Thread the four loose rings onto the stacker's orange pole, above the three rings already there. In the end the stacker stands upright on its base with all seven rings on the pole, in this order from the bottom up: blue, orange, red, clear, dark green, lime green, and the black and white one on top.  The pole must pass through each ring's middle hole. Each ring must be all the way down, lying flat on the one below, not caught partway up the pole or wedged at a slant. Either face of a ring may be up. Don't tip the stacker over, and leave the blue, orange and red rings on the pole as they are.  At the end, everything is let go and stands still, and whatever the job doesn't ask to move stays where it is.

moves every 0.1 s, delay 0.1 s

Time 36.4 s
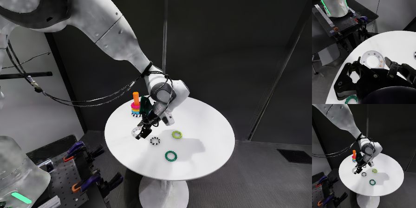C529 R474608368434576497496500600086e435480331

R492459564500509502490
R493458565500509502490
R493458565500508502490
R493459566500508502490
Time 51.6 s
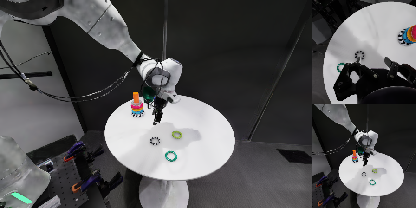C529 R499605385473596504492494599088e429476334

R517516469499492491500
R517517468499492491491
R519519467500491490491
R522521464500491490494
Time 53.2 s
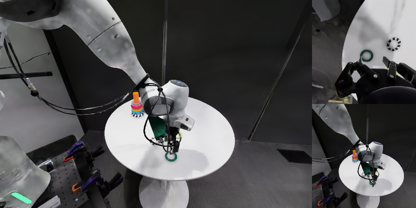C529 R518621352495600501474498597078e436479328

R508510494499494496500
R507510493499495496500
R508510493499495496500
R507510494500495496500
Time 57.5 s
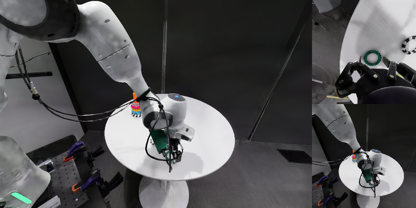C529 R521634349501600501469500595078e442486328

R499498500
R499498500500500500460
R499498500500500500460
R499498500500500500460
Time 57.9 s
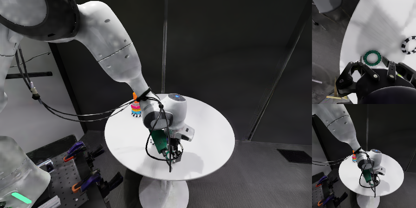C529 R521634349500600500469500595071e442486328

R499498500500500500460
R499499499499500500460
R499499499499500500460
R499499499500500500460
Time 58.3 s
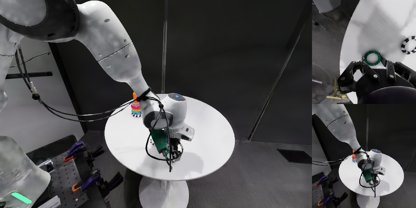C529 R521634349500600501469500595064e442486328

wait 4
R499497499
R499493499
R496472504499498500490
R492453509499497500490
R482445526499496500490
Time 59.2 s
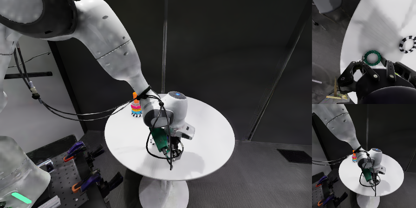C529 R521630350500600501469499595064e440484328

R471445539499495499490
R466456542498496499490
R465468539497498499490
R469476533497499499490
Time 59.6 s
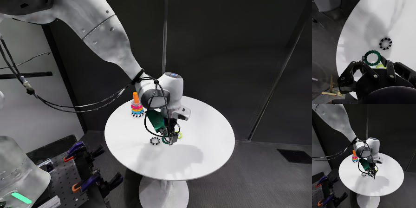C529 R514613364499600503463497593064e430475328

R478486520497500499490
R481486519497500499490
R481485521497500499490
R479481527
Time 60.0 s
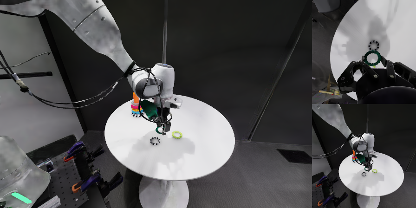C529 R508608373499600502460498592064e425471330

R482484523498500498490
R481483525
R481482526498500498490
R479481529497499498490
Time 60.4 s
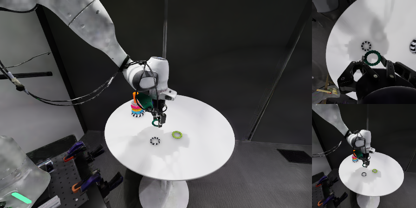C529 R503603381499600502459497591064e421469330

R483484523497500498490
R483483525498500498490
R484482527498500498490
R483481530
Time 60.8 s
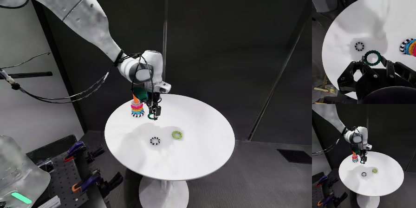C529 R496598390499600502456497590064e417467331

R487484525497500498490
R487483528497500498490
R488482530498500498490
R486480534498500498490
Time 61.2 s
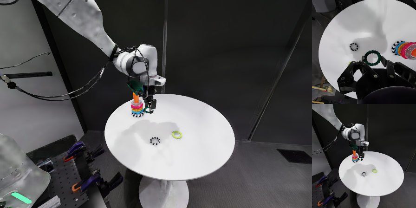C529 R490593398498600502454497589064e413466331

R490484528498500498490
R490484529498500498490
R489483530497500497490
R487481534497500497490
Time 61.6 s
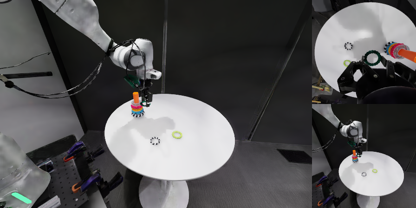C529 R484587409498600502451497587064e411465332

R490484529497501497490
R489485531498501497490
R489485532498501497490
R487484535498500497490
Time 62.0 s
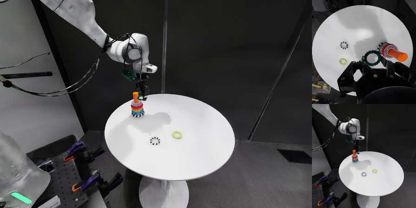C529 R478581418498600502449497586064e409465334

R491487530498501497490
R490492533498501497490
R490498536498500497490
R488501540498500498490
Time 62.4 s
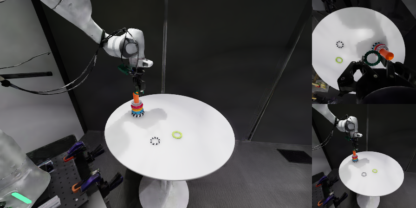C529 R471576427498600502447497585064e407465336

R492505536497501498490
R495510533497501498490
R498513530498501497490
R500515527498501497490
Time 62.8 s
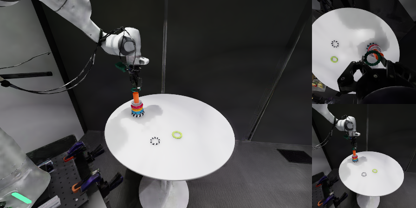C529 R466576435498600502445497583064e407467339

R501514524498502497490
R502513522498502497490
R503511520498502497490
R504510518498502497490
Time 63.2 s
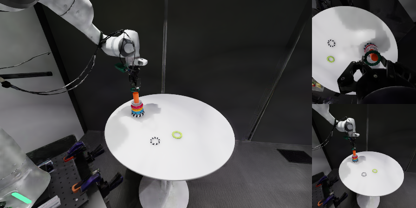C529 R464578439498600502444497583064e408469342

R504510517498502497490
R504510516498502497490
R503510516499503497490
R504509514499503497490
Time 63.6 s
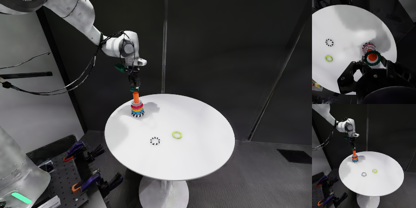C529 R462579442498600501443498582064e409470344

R506508511499503497490
R507507510499503497490
R508507509499503497490
R508507509499503497490
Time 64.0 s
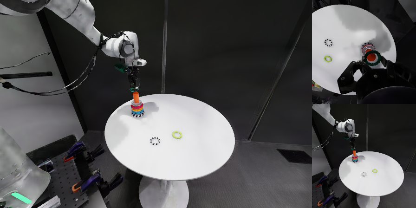C529 R462579443498600501443497582064e409470345

R508507508498503497490
R506507508499502498490
R504506506
R502503503
